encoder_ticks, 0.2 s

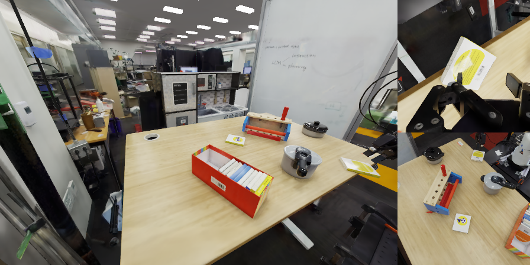R joints -26 -13 -31 -158 36 133 -58, 274 -224 62, 36 40 -84, 36 77 52, 72. Camera 241 647 406, 77 -46 -45, -50 -86 2
1753,1902,1696,250,2463,3558,1384,72

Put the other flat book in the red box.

1718,1884,1661,222,2504,3545,1437,72
